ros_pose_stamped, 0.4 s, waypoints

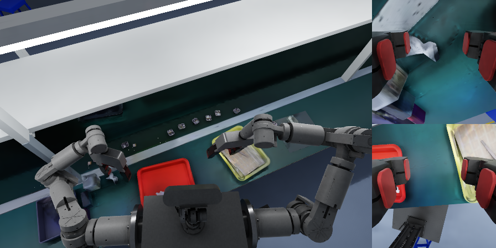R 387 -173 194, 17 20 -96, 17 -97 -17, 106. L 351 416 31, -8 3 -100, -38 -93 0, 106. Camera -115 13 1293, 53 -1 -85, -5 -100 -2
right_pose: {position: {x: 0.3869, y: -0.1734, z: 0.1936}, orientation: {x: -0.988, y: -0.078, z: -0.095, w: 0.096}}
right_gripper: {position: 0.1060}
left_pose: {position: {x: 0.3512, y: 0.4159, z: 0.0309}, orientation: {x: -0.981, y: 0.191, z: 0.043, w: 0.007}}
left_gripper: {position: 0.1060}

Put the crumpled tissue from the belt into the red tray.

right_pose: {position: {x: 0.3869, y: -0.1733, z: 0.1936}, orientation: {x: -0.988, y: -0.078, z: -0.095, w: 0.096}}
left_pose: {position: {x: 0.3505, y: 0.4166, z: 0.0426}, orientation: {x: -0.980, y: 0.194, z: 0.047, w: 0.010}}
left_gripper: {position: 0.1057}
